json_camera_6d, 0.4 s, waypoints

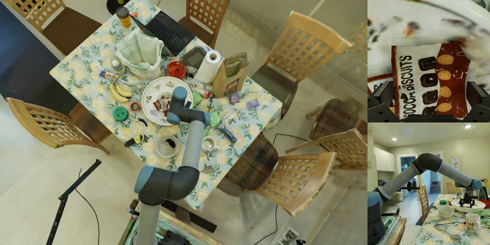R -68 -67 1406, -17 30 94, -41 84 -35, 85. Camera 1387, 0 -24 -97
{"arm": {"position": [-0.068, -0.067, 1.406], "rotation": [0.895, 0.444, 0.023, -0.410, 0.844, -0.347], "gripper": 0.085}}

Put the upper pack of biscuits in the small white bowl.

{"arm": {"position": [-0.071, -0.068, 1.404], "rotation": [0.898, 0.441, 0.017, -0.409, 0.846, -0.341], "gripper": 0.085}}
